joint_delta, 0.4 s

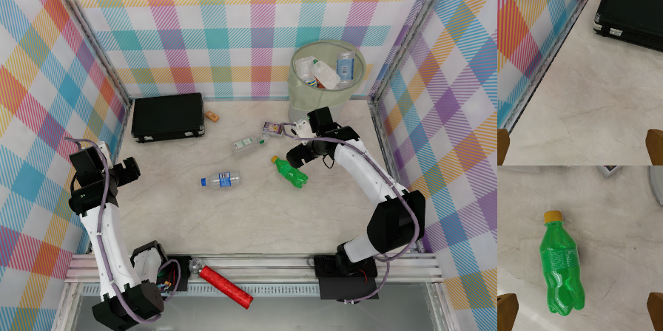R joints 19 87 74 -49 -4 -16, 348 -177 175, 42 21 -88, 56 -82 7, 87. L joints 25 50 59 -53 1 0, 235 415 253, 65 30 -70, 42 -91 0, 92. Camera -159 -1 970, 50 1 -87, 0 -100 -2

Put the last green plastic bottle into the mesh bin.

R512517494451483477501 L500500500500500500501
